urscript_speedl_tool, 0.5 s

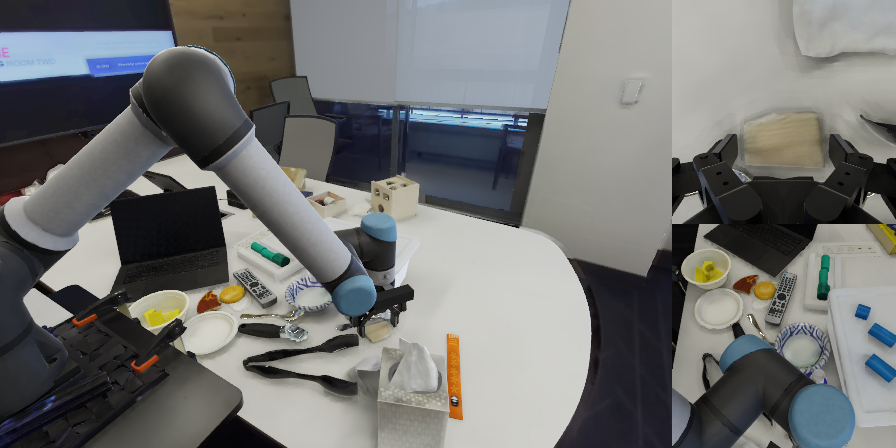R 78 637 666, 0 100 -1, -93 0 -37, 81. Camera 653, -2 46 89, 100 4 0

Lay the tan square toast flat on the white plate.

speedl(in_tool([0.000, 0.002, -0.012, 0.00, 0.00, 0.00]), a=5)
rq_move(181)
